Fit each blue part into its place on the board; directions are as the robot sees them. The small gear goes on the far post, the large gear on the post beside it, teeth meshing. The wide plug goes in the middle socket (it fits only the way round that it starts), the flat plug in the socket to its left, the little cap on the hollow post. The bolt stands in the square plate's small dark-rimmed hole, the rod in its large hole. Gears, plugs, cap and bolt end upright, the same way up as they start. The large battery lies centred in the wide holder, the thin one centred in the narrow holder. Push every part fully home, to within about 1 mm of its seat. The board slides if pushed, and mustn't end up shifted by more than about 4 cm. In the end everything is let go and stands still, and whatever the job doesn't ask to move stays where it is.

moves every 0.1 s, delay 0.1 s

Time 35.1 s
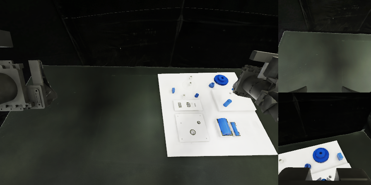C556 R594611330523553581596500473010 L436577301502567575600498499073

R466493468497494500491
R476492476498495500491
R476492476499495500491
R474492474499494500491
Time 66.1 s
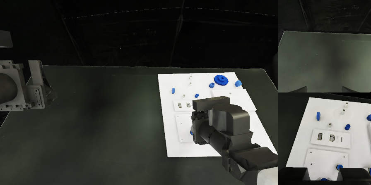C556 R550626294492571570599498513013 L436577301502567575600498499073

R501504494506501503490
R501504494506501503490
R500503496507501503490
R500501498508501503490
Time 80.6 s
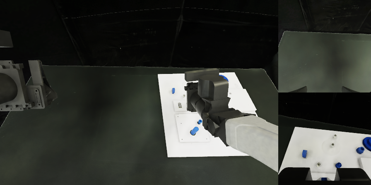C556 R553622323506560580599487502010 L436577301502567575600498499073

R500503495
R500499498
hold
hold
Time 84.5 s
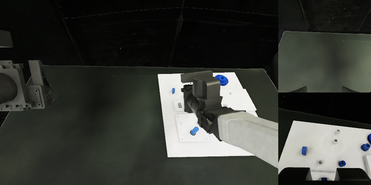C556 R552627324507564577599486503010 L436577301502567575600498499073

R498499501
R498499501
R498499501
R498499500
R498499500
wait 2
R499500500501500502491
R500500500502500504491
R501501500503501505491
R500502500504501506491
R501502499506501508491
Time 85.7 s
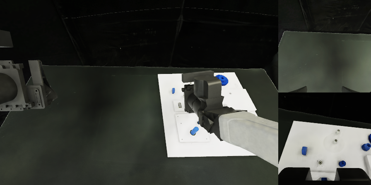C556 R552627324506563577599488503010 L436577301502567575600498499073

R501502499507501509491
R501502498507501510491
R501502498507501509491
R501502498506500507491
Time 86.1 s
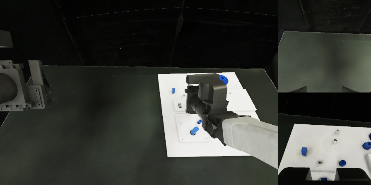C556 R553628323501559580600497502010 L436577301502567575600498499073

R500502498504500504491
R500502498502501502491
R500502498
R500502498
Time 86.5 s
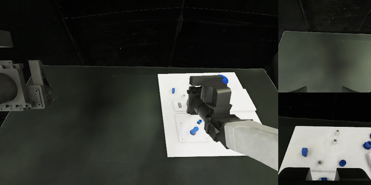C556 R553628323499558582600499502010 L436577301502567575600498499073

R501502498
R501502498
R501502498
R501502498
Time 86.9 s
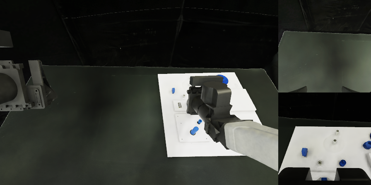C556 R553628324499557582600500502010 L436577301502567575600498499073

R501502498
R501502498
R501502498
R501502498
R501502498500501501515
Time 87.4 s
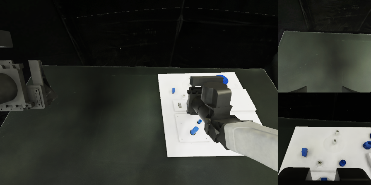C556 R553628324499557582600500501010 L436577301502567575600498499073

R501502498500501501515
R501502498500501500515
R503502498
R504502498
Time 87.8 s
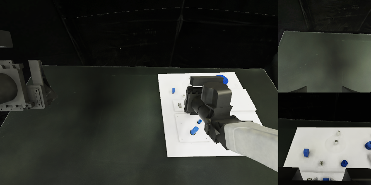C556 R552627324497556583600502502026 L436577301502567575600498499073

R505502498
R504491500503501499500
R503481502505501499500
R502468505509501500500
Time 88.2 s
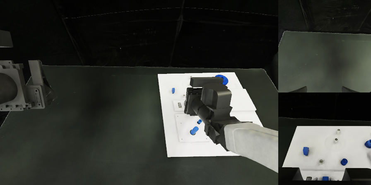C556 R552628323497557582600502502026 L436577301502567575600498499073

R501455508512501500500
R494456514511501501500
R487463520508501501500
R480480525502502500500
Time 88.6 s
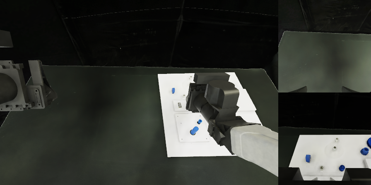C556 R551619325498549587600502501025 L436577301502567575600498499073

R477491527499503499500
R480505521494504499500
R487514513492505498500
R494512507492505498500
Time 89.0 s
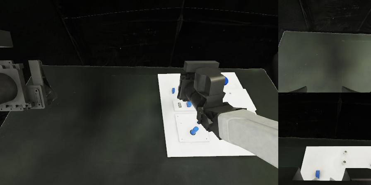C556 R543617334498549587600503501025 L436577301502567575600498499073

R495507507495503499500
R495503507497502499500
R494502508
R493502508
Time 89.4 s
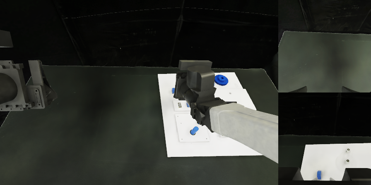C556 R542619336500551586600502499025 L436577301502567575600498499073

R492502508498500499500
R493501508
R493500508
R495500505
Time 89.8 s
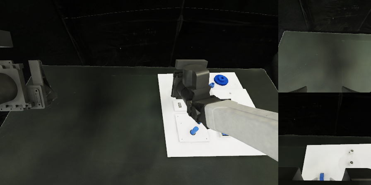C556 R541620338500552585600502499025 L436577301502567575600498499073

R497499504
R498499502
R499498502
R499498502
R499498502
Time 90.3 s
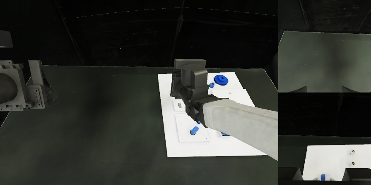C556 R540620338500552585600502499025 L436577301502567575600498499073

R498499502
hold
R499502499
hold
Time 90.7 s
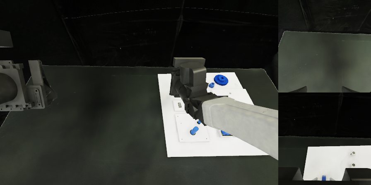C556 R539620339500553585600501499025 L436577301502567575600498499073

hold
hold
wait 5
R500505504499500500500
R500509506498500499500
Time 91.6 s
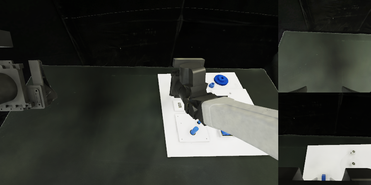C556 R539620338501553585600501499025 L436577301502567575600498499073

R500510506
R501511504497500499500
R502510503
R501509503
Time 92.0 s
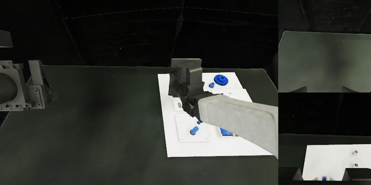C556 R539624341501555583600501499025 L436577301502567575600498499073

R502509503498501499500
R502509504
R502508505498501500500
R502506503
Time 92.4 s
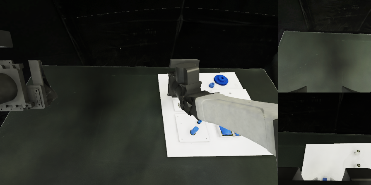C556 R539626342501556583600500498025 L436577301502567575600498499073

R502504501
R502502499
R502502499
R503502499
R502501499
hold
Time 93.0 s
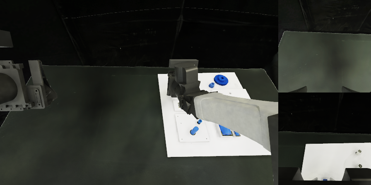C556 R539627342502557582600500498025 L436577301502567575600498499073

hold
hold
hold
R500500500500499500475
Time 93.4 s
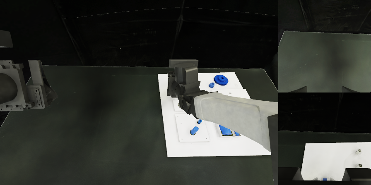C556 R539627342502558582600500498025 L436577301502567575600498499073

R500500500500499500475
R500500500500499500488
R500500500500500500493
R500500500500500500493
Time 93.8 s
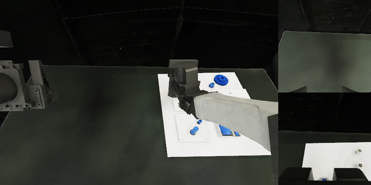C556 R539627342502558582600500498007 L436577301502567575600498499073

R500500500500500500493
R500491502502500500493
R499482503504500501493
R501469497506499503493
R503455492508498505493
R507452479507498507493
R511457468506498508493
R512471459502498508493
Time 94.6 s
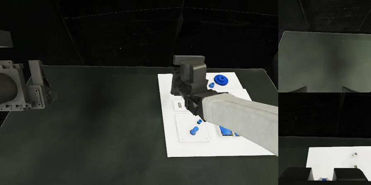C556 R539618339498553585600504500007 L436577301502567575600498499073

R510494458497498507493
R507507463494498505493
R506514468493499504493
R505513473494499504493
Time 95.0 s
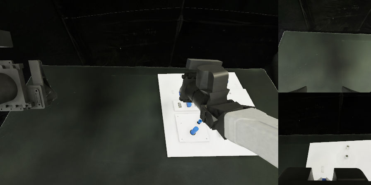C556 R543614328494554584599510501007 L436577301502567575600498499073

R504511480495500503493
R503507488497500502493
R501506493498500501493
R502507494498501501493
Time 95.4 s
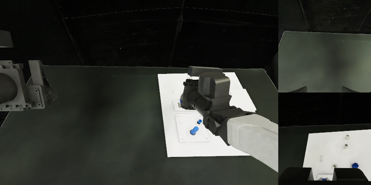C556 R543618324492558581599512501007 L436577301502567575600498499073

R502510493497501500493
R503513493496501500493
R503516492495501500493
R503516492495501500493
R503513493496501500493
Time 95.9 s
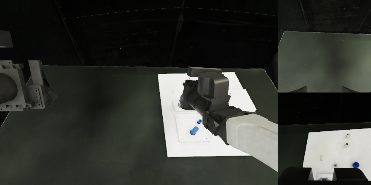C556 R543620323492560580599512501007 L436577301502567575600498499073

R503509494
R503507494
R503507494
R503507494
R502507495
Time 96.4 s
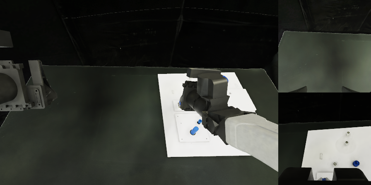C556 R544621323492561579599512501007 L436577301502567575600498499073

R501505496
R500502498
hold
hold
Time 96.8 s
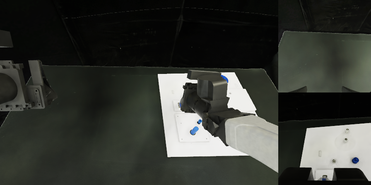C556 R544623322492562578599512500007 L436577301502567575600498499073

hold
R500504502
R500508504498500500493
R499508504
R499504505
R499498506
R499499506
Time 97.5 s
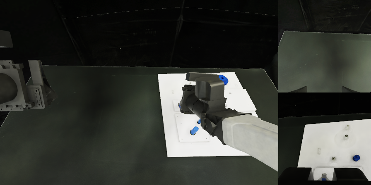C556 R544626321493564576599512500007 L436577301502567575600498499073

R499500506
R499500506500500500493
R500500506
R501501506
R501501506
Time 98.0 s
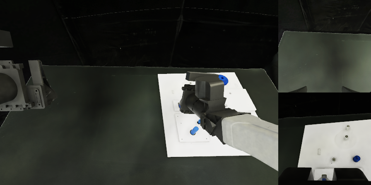C556 R544626322493564577599512500007 L436577301502567575600498499073

R502501506
R503501507
R503501507500501499493
R503501506
